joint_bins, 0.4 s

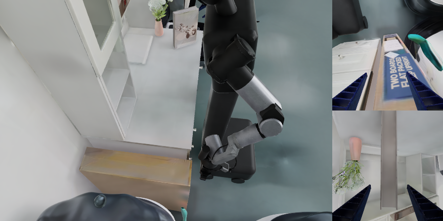R joints 31 -54 -42 -40 -138 103 -25, 116 -555 212, 78 46 -42, -50 87 0, 75. L joints 41 25 4 -99 36 46 -66, 18 393 -129, 7 1 -100, 9 100 1, 80. Camera 105 837 1069, 12 -56 -82, -99 -15 -4

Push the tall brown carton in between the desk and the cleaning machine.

done
